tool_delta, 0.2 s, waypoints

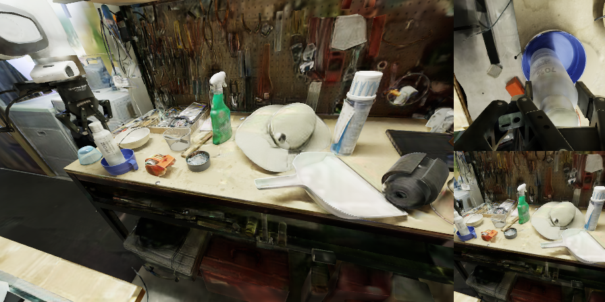R -426 230 479, 2 100 -3, 42 2 91, 50. Camera 378, -4 56 83, 100 8 0

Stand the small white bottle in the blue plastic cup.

R501508511498503502460
